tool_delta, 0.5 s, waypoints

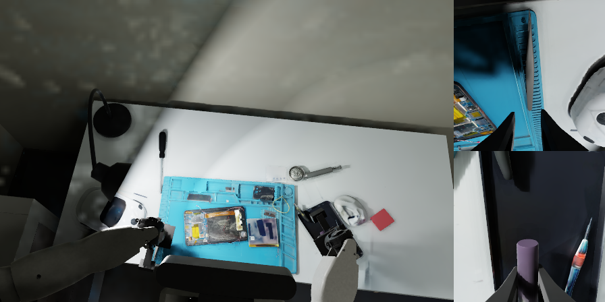R 338 1295 299, 4 96 28, 87 -17 46, 17. L -188 1260 305, -3 98 20, -98 -7 20, 24. Camera 1326, 1 91 42, 100 -2 0

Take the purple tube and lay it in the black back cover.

R505502507500501500493 L502502522500501501499
